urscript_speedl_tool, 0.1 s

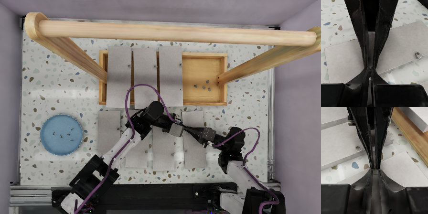R 171 865 -91, -90 23 37, 38 3 92, 9. L 149 861 -83, 93 20 -31, -31 -3 -95, 5. Camera 900, 5 100 1, 100 -5 0

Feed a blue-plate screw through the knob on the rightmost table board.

speedl(in_tool([0.008, 0.002, -0.004, 0.06, 0.04, -0.03]), a=5) # right
rq_move(243) # right
speedl(in_tool([-0.005, 0.009, 0.001, -0.05, 0.01, -0.05]), a=5) # left
rq_move(197) # left
